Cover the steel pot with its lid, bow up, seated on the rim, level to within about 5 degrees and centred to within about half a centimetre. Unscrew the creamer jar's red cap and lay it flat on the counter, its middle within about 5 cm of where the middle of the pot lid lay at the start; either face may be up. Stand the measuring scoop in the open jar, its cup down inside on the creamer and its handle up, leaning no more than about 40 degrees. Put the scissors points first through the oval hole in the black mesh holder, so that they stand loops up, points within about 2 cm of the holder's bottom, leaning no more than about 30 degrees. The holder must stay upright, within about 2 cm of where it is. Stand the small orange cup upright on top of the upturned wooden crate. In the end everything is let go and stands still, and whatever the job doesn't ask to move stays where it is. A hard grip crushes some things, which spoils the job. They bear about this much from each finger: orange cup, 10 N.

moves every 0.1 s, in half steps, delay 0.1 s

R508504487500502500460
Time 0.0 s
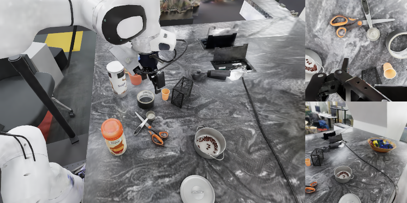C551 R500622366507600495445508583089e402546294

R514510472500504500460
R531520441501508502460
R545530413501512502460
R562542380503516500460
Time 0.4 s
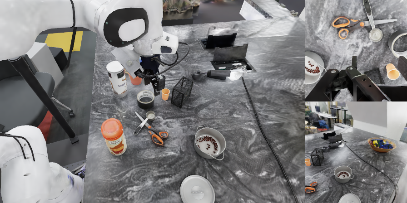C551 R501623362505600495448507585061e402546294

R575550360503520500470
R580556344503520500480
R582560340504522499490
R583564342503522498500
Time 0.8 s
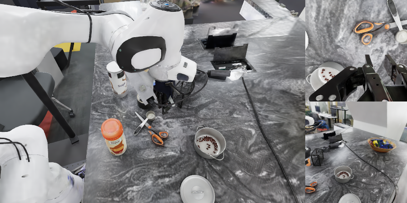C551 R512630342502600496457505590026e404545293

R583566344502522499500
R581568346502520499500
R582570347503520500500
R585574348503520500500
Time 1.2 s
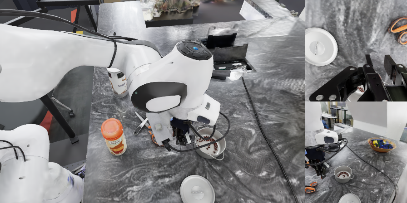C551 R524639318501600498469502595026e409545293

R586576349503520500500
R582574367501518502500
R577570384503516500500
R564560422502512499500
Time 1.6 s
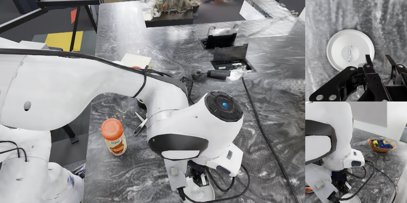C551 R534651295500600499480501598026e420546293

R549550453502508499500
R534530479
R524512495
R517500500
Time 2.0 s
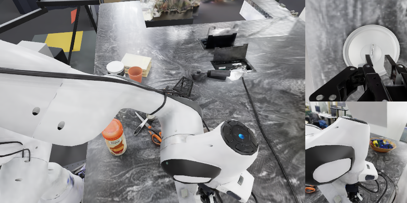C551 R539658287499600498485501599026e429547293

R516494501
R513494500
R510496500
R506500498
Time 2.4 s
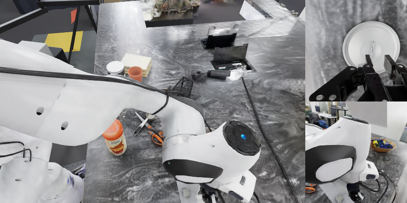C551 R540658287499600499485501599026e430547293

R503502498
hold
hold
hold
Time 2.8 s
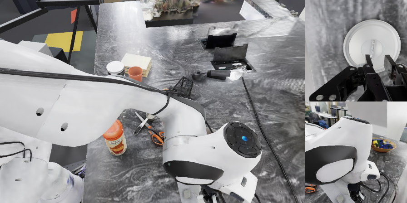C551 R541658286500600500485500599026e430547293

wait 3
R500506503500508500500
R500512503500518500500
R501534502500524500500
R498552501500526500500
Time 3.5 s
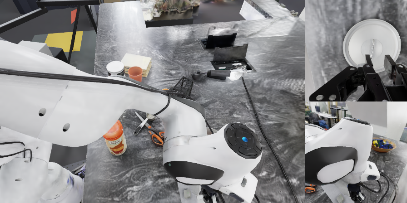C551 R541659287500600500488500599026e431548293

R497562500500520500500
R493566500500514500500
R491554502500510500500
R490542503500508500500
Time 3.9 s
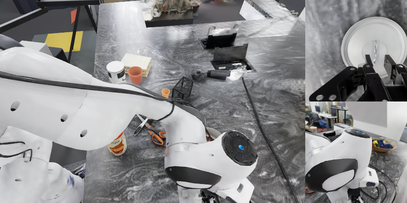C551 R542667286500600500496500600026e435549294

R490524503
R490512503
R490504503
R490500503
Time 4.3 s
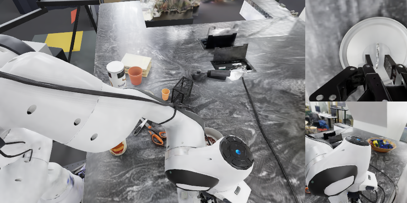C551 R543671286500600500497500600026e437550294

R490500503
R490498503
R491496502
R494494502
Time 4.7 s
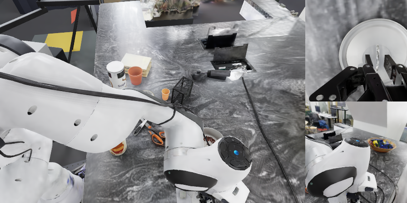C551 R542672286500600500499500600026e437550294

R496494501
R498496501
hold
hold
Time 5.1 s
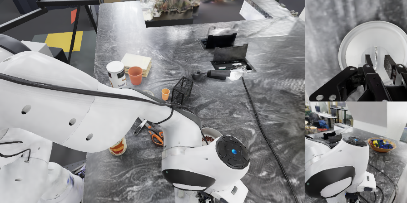C551 R541671287500600501499499600026e436549294

hold
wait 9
R502502499498500501474
R502502499498500501474
R502502499500500500477
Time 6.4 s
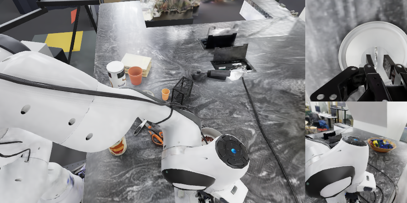C551 R541671287500600500499500600023e436549294

R502502499500500500487
R503500500
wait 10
R501484502
R501468502
R504436512500498500497
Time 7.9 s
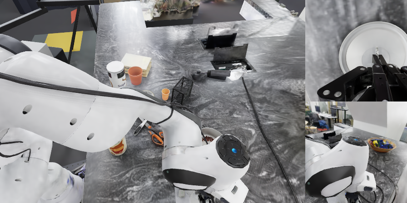C551 R541671287500600500499500600003e436549294

R501406522501496502497
R508380554500490503497
R517364582500486503497
R531378620500484503497
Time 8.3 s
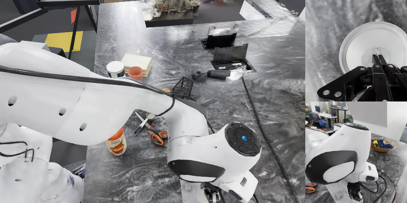C551 R545660291502600500496500600003e434548295

R542402644498482504497
R551442657499484506497
R560476658498486507497
R557510635498492507497
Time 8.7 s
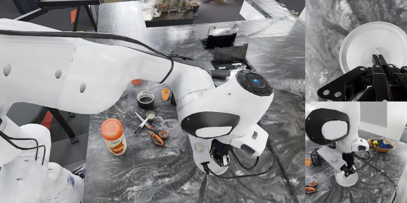C551 R551645309503600501488500599003e433548297

R554532615499496508497
R537542575499500508497
R524540545499500508497
R512522519
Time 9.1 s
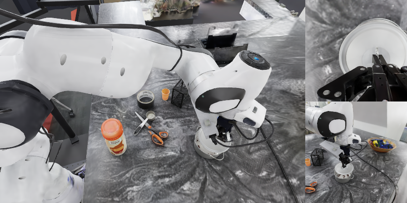C551 R559649330502600500484500599003e444553303

R503506508
R498492504
R494488502
R491488502
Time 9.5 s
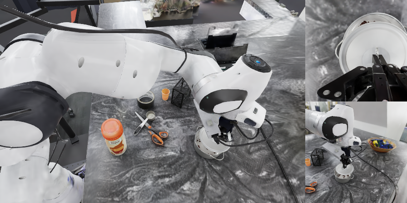C551 R561653331501600499484501599003e448555305

R491490502
R488492501
R491494502
R491496502
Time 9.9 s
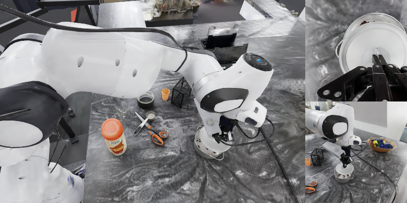C551 R561652331500600499484501599003e448555305

R494496502
R496498501
R496498501
hold
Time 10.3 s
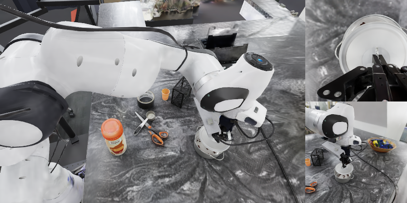C551 R561651332499600500484500599003e448555305

hold
hold
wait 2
R494510499503500490497
R489520498505500481497
